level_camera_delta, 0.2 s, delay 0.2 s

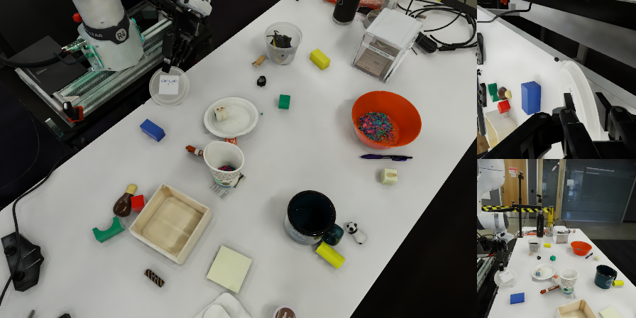R -208 714 676, -40 59 -70, 28 80 52, 27. Camera 764, -1 88 47, 100 1 0

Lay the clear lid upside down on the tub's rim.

R494481494499501500497
